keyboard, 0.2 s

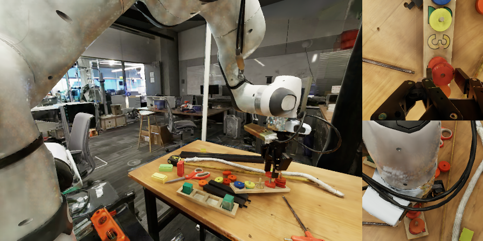R 329 323 538, -8 100 0, -10 -1 100, 35. Camera 398, -1 21 98, 100 3 0

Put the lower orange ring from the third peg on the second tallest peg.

> x35
